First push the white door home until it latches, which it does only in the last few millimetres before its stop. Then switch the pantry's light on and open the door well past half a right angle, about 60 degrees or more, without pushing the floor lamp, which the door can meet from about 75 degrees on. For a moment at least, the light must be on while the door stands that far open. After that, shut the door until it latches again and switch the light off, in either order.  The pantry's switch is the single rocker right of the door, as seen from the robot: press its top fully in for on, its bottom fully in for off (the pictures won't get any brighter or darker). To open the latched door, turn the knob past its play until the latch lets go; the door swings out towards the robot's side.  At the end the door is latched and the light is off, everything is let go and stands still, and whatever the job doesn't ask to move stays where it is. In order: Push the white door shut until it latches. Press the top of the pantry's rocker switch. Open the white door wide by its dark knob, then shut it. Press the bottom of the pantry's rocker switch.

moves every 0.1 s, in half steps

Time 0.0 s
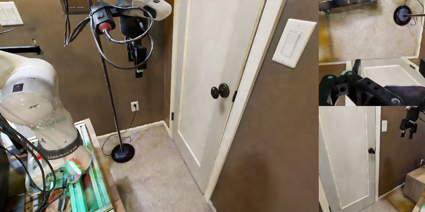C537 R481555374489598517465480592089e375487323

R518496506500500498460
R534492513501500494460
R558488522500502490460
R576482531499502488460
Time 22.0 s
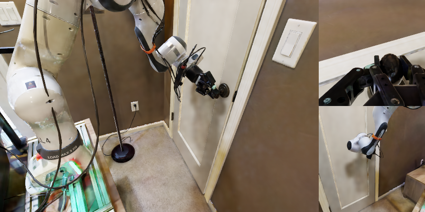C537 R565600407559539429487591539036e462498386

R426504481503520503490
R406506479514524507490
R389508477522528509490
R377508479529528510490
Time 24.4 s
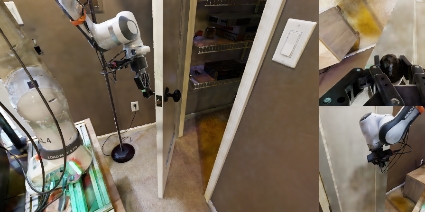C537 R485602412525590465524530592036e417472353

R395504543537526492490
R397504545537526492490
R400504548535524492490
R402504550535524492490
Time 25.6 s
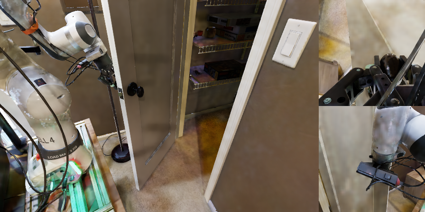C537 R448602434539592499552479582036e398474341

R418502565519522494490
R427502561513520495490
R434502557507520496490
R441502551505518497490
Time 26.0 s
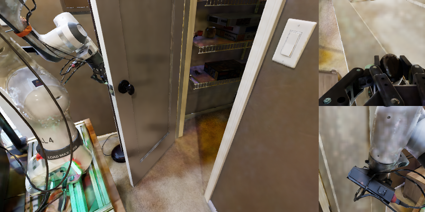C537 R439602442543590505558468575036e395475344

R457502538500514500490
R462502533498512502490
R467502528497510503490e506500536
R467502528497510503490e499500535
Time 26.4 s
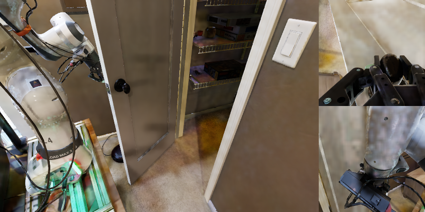C537 R435602445545589504560466572036e396475347

R469502527497510503490
R469502527497510507490
R469502527498508509490
R469502527498508509490e498502529
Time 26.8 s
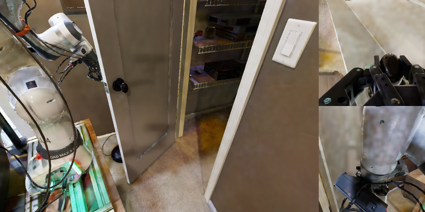C537 R433602447547588503561465571036e394475350

R469502527498508509490e492504528
R472502524498508509490
R479502517498506509490
R484502512498504509490
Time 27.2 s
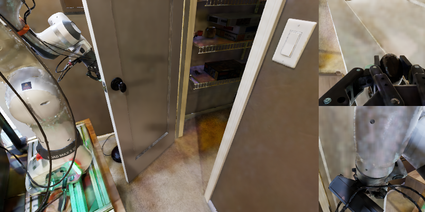C537 R431602449547588502563465569036e392476351

R486502509498504509490
R486502509498504509490
R486502509498504509490
R486502509498504509490
R486502509498504509490
R499502496498500509490
R512502481498496509490
R533502462498490509490
R552502446499484506490e468510446
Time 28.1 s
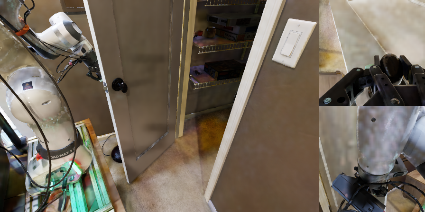C537 R433602447546589502562467571036e391476349

R564502437501480506490e466512436
R571502432501478504490
R576502433501478506490
R576502435499478506490
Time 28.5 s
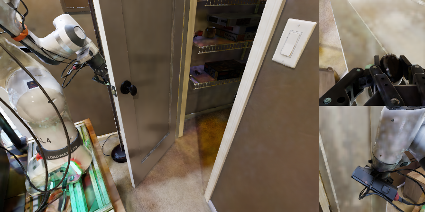C537 R444602437546589506554467578036e388478341

R573502441496480509490
R570502446494480511490
R569504448493480514490
R569504450491480514490
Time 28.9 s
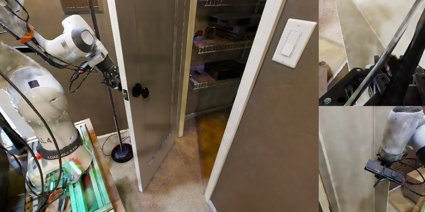C537 R456602428542590507546472585036e388478337

R570504454490480512490
R572504454490480510490
R578504455488480511490
R582504454486480509490
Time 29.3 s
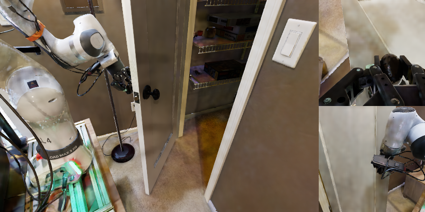C537 R467602422538592507538477590036e392476337

R586504455484480510490
R589504456483480508490
R591504458481478508490
R596504459481478508490
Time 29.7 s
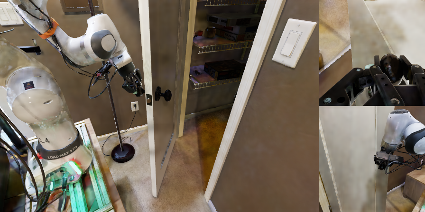C537 R479602416535593505529483594036e397475340

R598504461481478508490
R600504462479478509490
R603504466479478507490
R605504467479478507490
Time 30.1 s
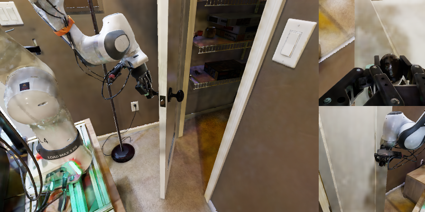C537 R492602412534594502520490597036e405473344

R608504471479476507490
R611504472479476507490
R611504476479476507490
R614504478478476505490
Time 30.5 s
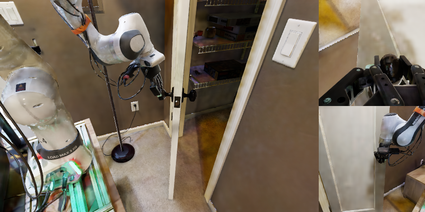C537 R505602408533594500510497599036e414472349

R615504482478476505490
R615504484478476505490
R618504487478476505490
R619504491478476505490
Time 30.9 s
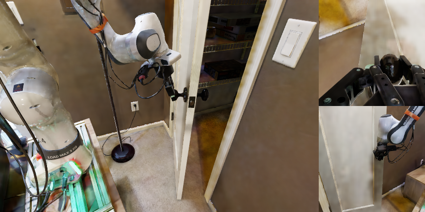C537 R519602406533594496500504600036e424473353

R620504495478476503490
R620504497478476503490
R621504501478476501490
R622504505478476501490
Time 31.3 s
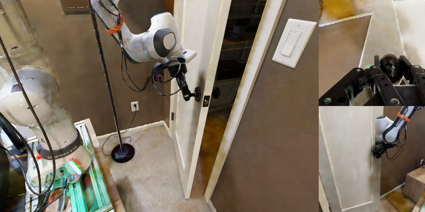C537 R533602406534594492489512599036e434475356

R622504507480476500490
R623504510482476502490
R624504514486476501490
R623504519488476503490
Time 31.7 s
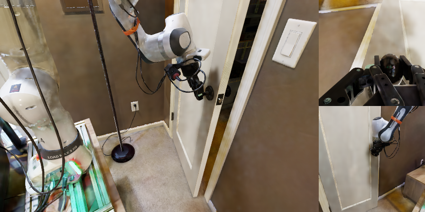C537 R547602407535593490479518596036e444478359

R594504517490482502490
R585506516492484502490
R575506517495486503490
R558506514497490503490
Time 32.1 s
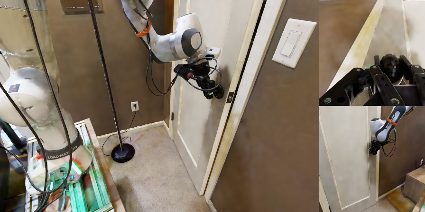C537 R558602409537592491472520594036e451481361

R554506515497490505490
R550506514497492505490
R541506512497494505490
R539506512499494504490
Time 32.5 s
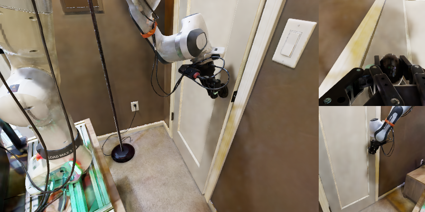C537 R563602410538592492468521592036e454483362

R535506511499494506490
R529506510499496506490
R529506510499496506490
R531506510499496506490
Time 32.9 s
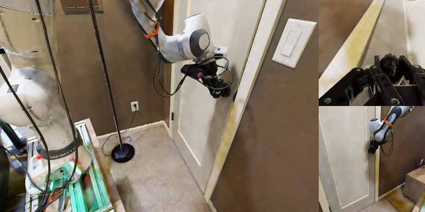C537 R566602411538592493466521592036e456484363

R526506509499496506490
R529506510499496506490
R529506510499496504490
R526506509499496504490
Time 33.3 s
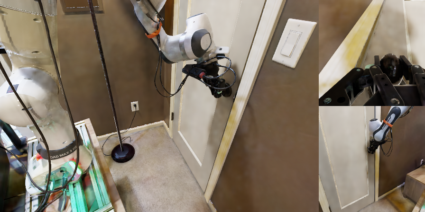C537 R567602411538592493465521591036e457484363

R526506509499496504490
R526506509499496504490
R526506509499496504490
R526506509499496504490
R526506509499496504490
R526506509499496504490
R526506509499496504490
R526506509499496504490
R513502505498498502522
R498496500500500500522
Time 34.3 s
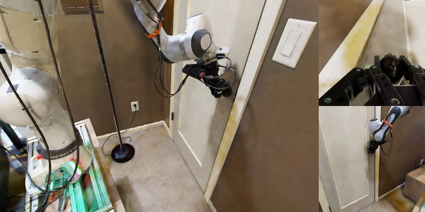C537 R567602411538592493465521591040e457484363

R492478500500500500522
R485458499500500500515
R477416489502500500506
R468382476504502499500
